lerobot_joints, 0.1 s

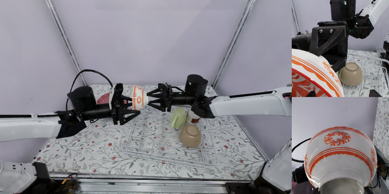R joints 41 99 57 41 -50 91, 270 1 263, -1 100 -2, -3 -2 -100, 48. L joints -44 77 37 36 34 1, 222 58 262, 22 -97 -5, -98 -22 1, 60. Camera -93 8 579, 77 2 -64, 2 -100 -1
{"right_j1.pos": 40.6, "right_j2.pos": 99.3, "right_j3.pos": 56.9, "right_j4.pos": 40.9, "right_j5.pos": -50.1, "right_j6.pos": 90.9, "right_grip.pos": 51, "left_j1.pos": -43.8, "left_j2.pos": 76.8, "left_j3.pos": 36.7, "left_j4.pos": 36.5, "left_j5.pos": 33.7, "left_j6.pos": 0.5, "left_grip.pos": 64}

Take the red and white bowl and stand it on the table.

{"right_j1.pos": 40.6, "right_j2.pos": 99.3, "right_j3.pos": 56.9, "right_j4.pos": 40.9, "right_j5.pos": -50.1, "right_j6.pos": 90.9, "right_grip.pos": 4, "left_j1.pos": -43.8, "left_j2.pos": 76.8, "left_j3.pos": 36.7, "left_j4.pos": 36.4, "left_j5.pos": 33.7, "left_j6.pos": 0.5, "left_grip.pos": 60}
